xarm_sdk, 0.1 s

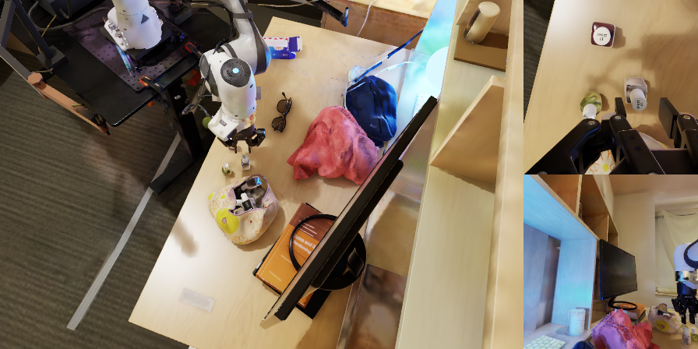R 611 -118 99, -1 0 -100, 73 69 0, 37. Camera 1074 -530 1138, -31 33 -89, 74 67 -1
arm.set_servo_cartesian([611.1, -117.5, 98.8, -179.8, -0.5, 133.5])
arm.set_gripper_position(362)

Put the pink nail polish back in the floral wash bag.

arm.set_servo_cartesian([615.8, -119.3, 96.9, -179.5, -0.3, 133.0])
arm.set_gripper_position(368)
